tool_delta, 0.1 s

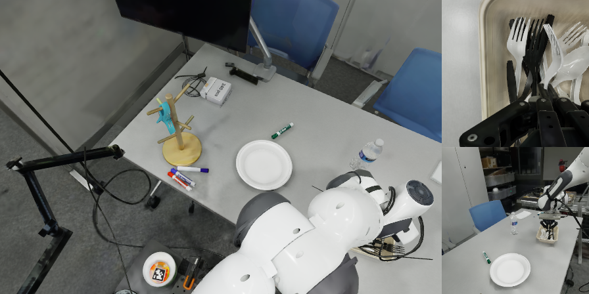R 478 1009 249, -2 100 -2, 29 2 96, 5. Camera 1068, 0 87 50, 100 0 0

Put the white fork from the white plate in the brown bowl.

R498504514497499504496
